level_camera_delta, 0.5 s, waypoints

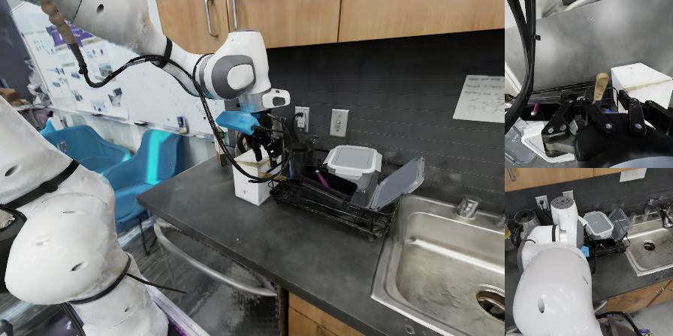R 19 303 630, 10 99 8, -64 0 77, 62. Camera 504, -3 45 89, 100 7 0

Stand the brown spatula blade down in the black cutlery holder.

R494531492519500477499
